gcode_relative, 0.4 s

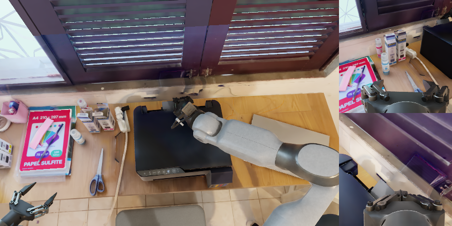R 661 -109 188, 70 32 -64, 62 -72 33, 0. L 307 375 247, 72 -39 -57, -47 -88 0, 89. Camera 136 -53 1203, 41 -3 -91, -7 -100 0

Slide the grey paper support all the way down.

T1 G91 G1 X-1.1 Y0.7 Z0.2
T2 G91 G1 X0.0 Y0.0 Z0.0 A0.0 B0.0 C0.0 S89.4
